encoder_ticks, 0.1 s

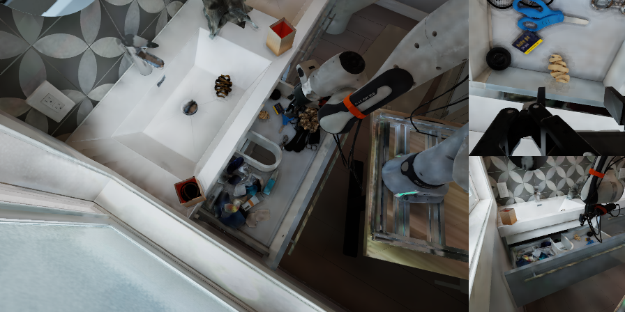R joints -24 14 4 -152 10 186 -22, 463 -177 -77, 30 -11 -95, 13 99 -8, 65. Camera 554 326 751, 7 -29 -95, -97 -23 -1
1778,2212,2097,315,2157,4168,1795,65

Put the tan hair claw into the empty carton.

1742,2351,2132,356,2144,4304,1775,63
